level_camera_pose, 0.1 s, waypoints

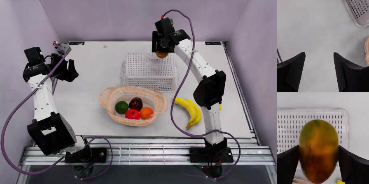R 113 716 707, -2 70 71, 100 4 0, 70. L -338 694 545, 34 59 73, 91 -1 -42, 59. Camera 933, -2 85 52, 100 2 0
R528679427498570571600504500070 L416674386534559573591499458059

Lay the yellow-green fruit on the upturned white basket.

R521684428504570572600500494043 L415674386534559573591499458059
